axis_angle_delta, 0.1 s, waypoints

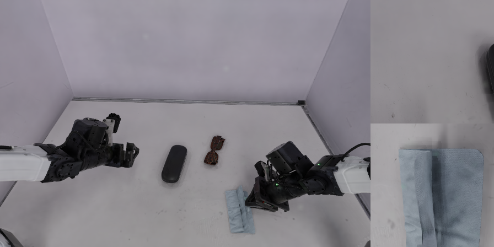R 195 -174 51, 17 50 -85, -3 -86 -51, 8. L 326 212 119, 74 -32 -59, -28 -95 17, 90. Camera -177 22 661, 76 0 -65, 1 -100 2

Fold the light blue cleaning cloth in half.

right position: 0.6 -1.1 -0.2; rotation: 0.99 -0.06 0.11 22.6; gripper: 0.0
left position: 0.0 0.0 0.0
